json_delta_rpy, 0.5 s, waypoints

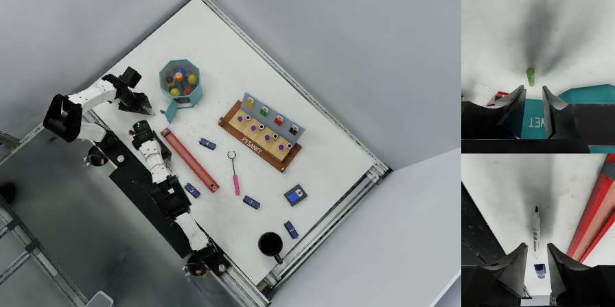R 124 85 37, 1 2 -100, 100 -7 1, 28. L 218 302 34, 7 -12 -99, 84 54 0, 27. Camera 116 -321 1487, 15 16 -98, 72 -70 0

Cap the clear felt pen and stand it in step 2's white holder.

{"right": {"position": {"x": -1.7, "y": -5.1, "z": -20.4}, "rotation": {"roll": -1.0, "pitch": 0.2, "yaw": -0.1}, "grip": 0.31}, "left": {"position": {"x": -3.0, "y": -3.3, "z": -19.9}, "rotation": {"roll": -0.3, "pitch": -0.1, "yaw": 1.1}}}
